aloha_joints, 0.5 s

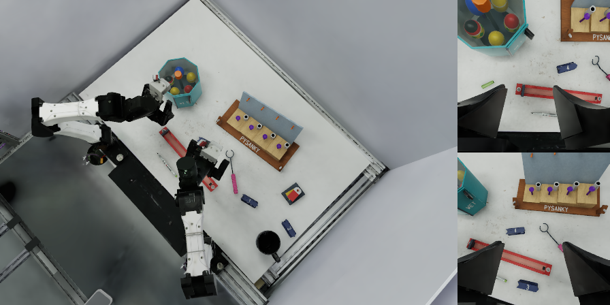R joints 53 67 62 -31 31 25, 261 -84 255, 84 25 -48, 24 -97 -7, 89. L joints -38 64 63 -48 -24 -38, 257 173 220, 72 -3 -70, 10 -99 14, 73. Camera 116 -321 1487, 15 16 -98, 72 -70 0
[-0.656, 1.122, 1.094, -0.845, -0.421, -0.656, 0.82, 0.918, 1.174, 1.087, -0.538, 0.545, 0.435, 1.00]

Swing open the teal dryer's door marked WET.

[-0.656, 1.553, 1.429, -1.113, -0.613, -1.174, 0.38, 0.918, 1.174, 1.087, -0.538, 0.545, 0.435, 1.00]
